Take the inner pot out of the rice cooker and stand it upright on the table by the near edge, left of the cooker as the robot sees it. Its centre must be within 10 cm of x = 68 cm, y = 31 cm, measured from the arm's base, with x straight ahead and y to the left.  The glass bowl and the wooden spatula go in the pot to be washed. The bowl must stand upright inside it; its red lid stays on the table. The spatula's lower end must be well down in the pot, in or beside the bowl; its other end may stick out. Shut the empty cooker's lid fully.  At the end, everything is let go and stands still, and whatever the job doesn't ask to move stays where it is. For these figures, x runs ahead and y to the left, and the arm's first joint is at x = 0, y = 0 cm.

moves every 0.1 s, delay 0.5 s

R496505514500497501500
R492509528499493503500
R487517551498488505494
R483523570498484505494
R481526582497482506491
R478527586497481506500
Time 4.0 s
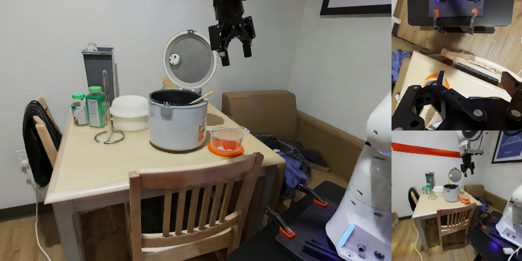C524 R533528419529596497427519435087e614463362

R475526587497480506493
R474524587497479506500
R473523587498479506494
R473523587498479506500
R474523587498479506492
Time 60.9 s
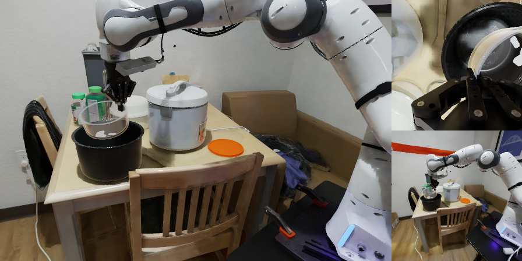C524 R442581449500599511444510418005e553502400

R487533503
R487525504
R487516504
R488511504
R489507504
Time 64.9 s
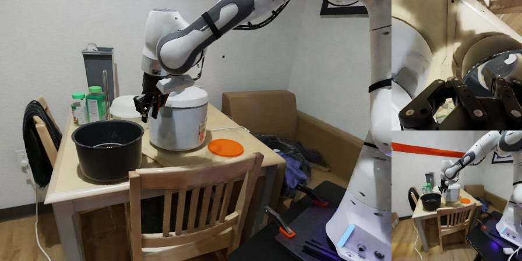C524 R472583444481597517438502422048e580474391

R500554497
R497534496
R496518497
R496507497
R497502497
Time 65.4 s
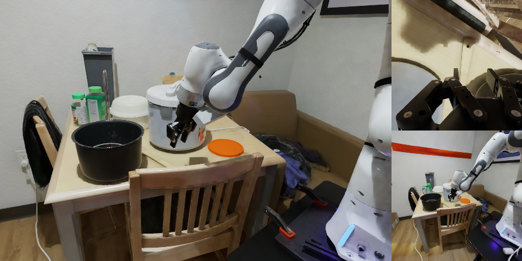C524 R492606439478596520437501423048e586471389

R499502497
R500503496
R501503497
R501503497
R502502498
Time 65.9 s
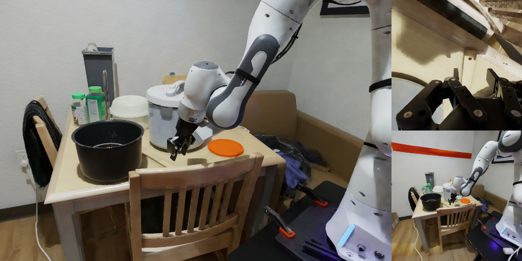C524 R491614439478596519436500423048e580475393

R502501498
R502501499
hold
hold
hold
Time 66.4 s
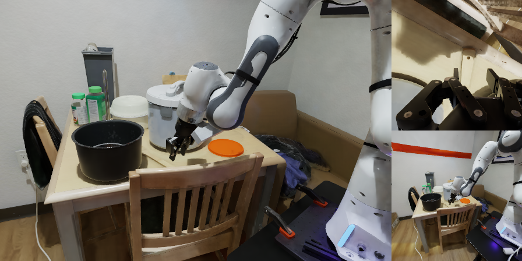C524 R491614439477596519435500424048e580475393

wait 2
R497510502
R494521505500502500500
R491531506
R488537508
R486533508
R487527508
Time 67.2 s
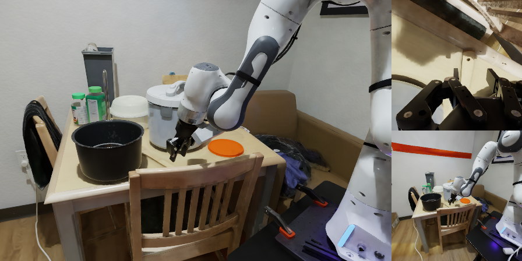C524 R491615438477596519435499424048e579476394

R488520508
R489515508
R490510506
R492506505
R493504504
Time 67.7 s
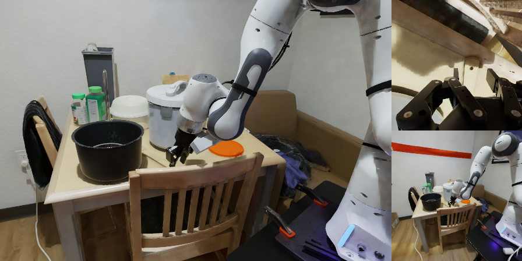C524 R490625439478596519434499425048e573480396

R494502503
R495502503
R495502503
R496502503500501499460
R497502502500501499460
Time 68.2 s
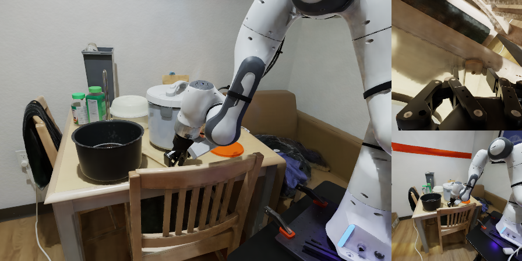C524 R489628440478596519434499425048e570483398

R499502501500501499460
R500501500500500499464
R501500500500500499474
R502500500500500499476
R502500500500500499476
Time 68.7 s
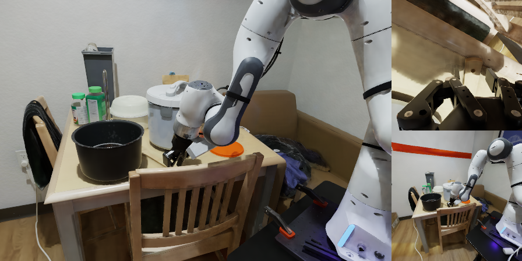C524 R488629441477595519434499425036e569484398

R502500500500500499476
R502500500
R502500500
R502500499
R502500499
R502500499
R502500499
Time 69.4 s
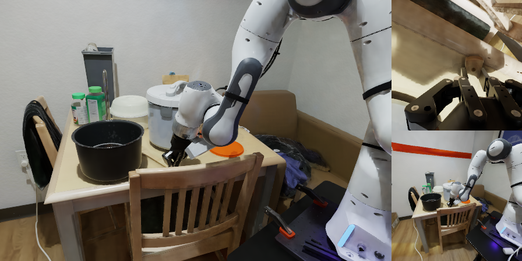C524 R487629441477595519433499425024e569484398

R502500499
R502500499
R502500499
R502500499
R502500499
R502500499
R502500499
R502500499
R502500499
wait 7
R496484503
R492467506
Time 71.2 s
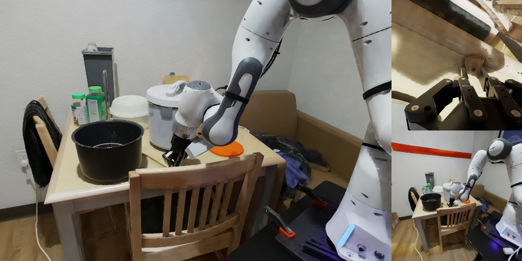C524 R488629441478596519433500425024e569484398

R487441511
R481417516
R480401518
R482394516
R487394506
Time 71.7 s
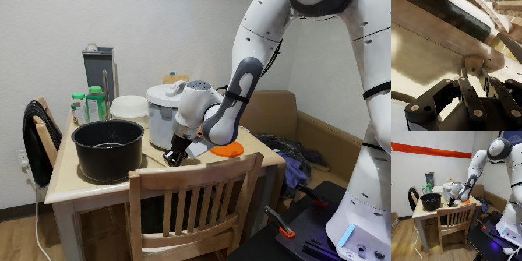C524 R488628441479596519433500426024e571482397

R491397498
R497409477498493497490
R502420460495488493490
R502436444492483489490
R500447436490481488490
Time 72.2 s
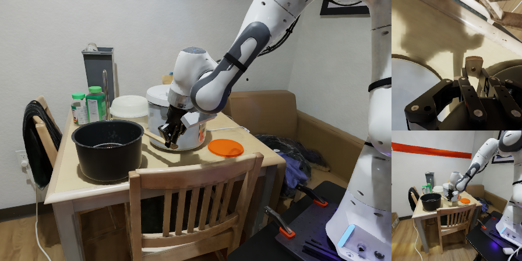C524 R484598446480596519432500426024e584473391

R495459437489480488490
R490466440489479488490
R479473458488484485490
R470476474487489482490
R457484494485494479490
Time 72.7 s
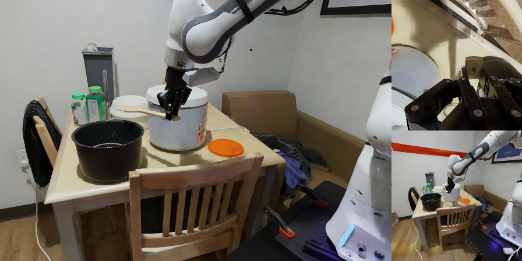C524 R487572430490599511442503418024e594466379

R447494510485497477490
R440507521486499477490
R437515525488501480490
R440513524492503488490
R440514524496504497490
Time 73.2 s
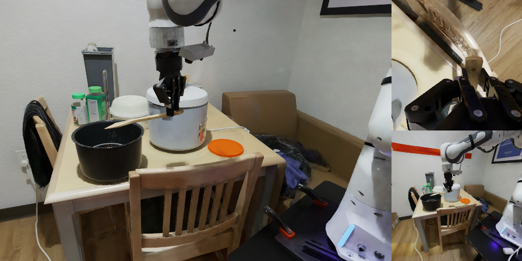C524 R488561411514599497459503409024e588469380

R449515522499504503490
R464520516500504503490
R472526512501503503490
R476526510502502502490
R477524510502502503490
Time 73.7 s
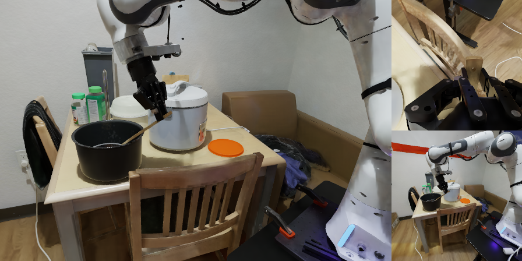C524 R478568414542589483462500407024e565486395

R476522510503502503490
R475521511503502504490
R477517510503502504490
R479514509503502504490
R481510508502502504490
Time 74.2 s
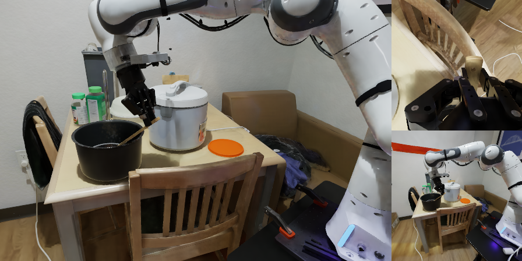C524 R472575417542589481461499408024e556497399

R483508507502502504490
R483507507502501504490
R484507507503501504490
R485506506502501504490
R489504504502501503490
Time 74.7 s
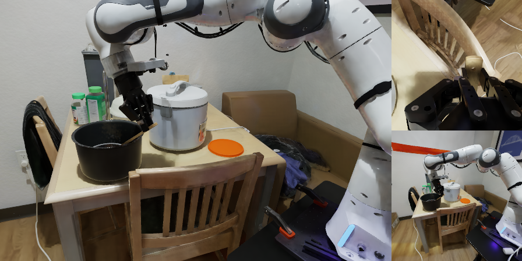C524 R470579418542589481461499408024e554500399

R494501503
R498499502
hold
hold
hold
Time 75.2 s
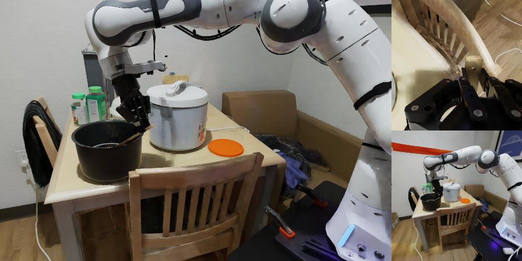C524 R467581419539590482460499408024e553502399

R502500499
R502500499
R502500499
R502500499
R502500499
R502500499
R502500499
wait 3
R501498500
R501498500
hold
R500500500500500500528
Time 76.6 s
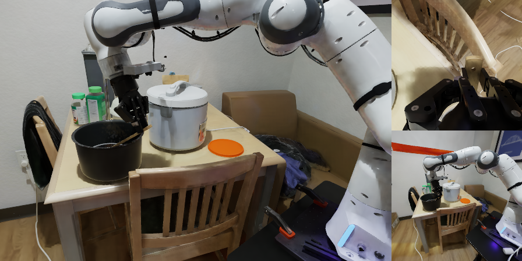C524 R466581419538591483460500409024e553502399

R499501500500500500528
R499501500500500500528
R499501500500500500520
R499500500500500500511
hold
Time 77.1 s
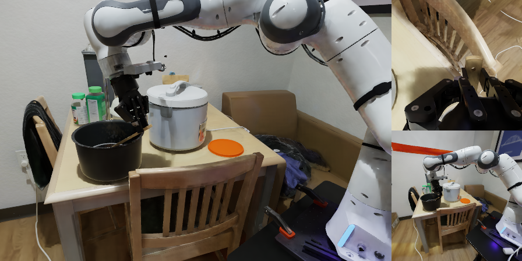C524 R466581419538591483460500408024e553502399

R495482503503500507500
R490464505506500514500
R501443501509500522518
R516428496511500526518
R529434490509500523524
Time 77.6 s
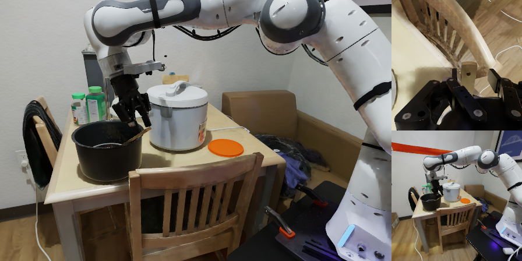C524 R466581419538591483460500409053e554499399

R540448486507500517514
R540478485504499508506
R527498489501499504500
R514507492
R505508495497498501500
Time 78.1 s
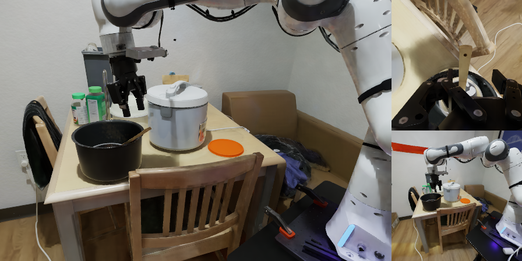C524 R459561422512599494459499409073e565487395

R500505496496498501500
R498502497496498502500
R497499497497498502500
R498498498
R499498498
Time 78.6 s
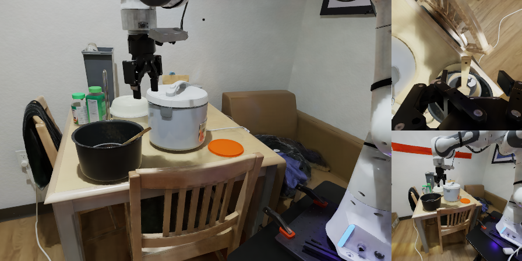C524 R470555419506600501458503409079e580473386

R499498498
hold
hold
hold
hold
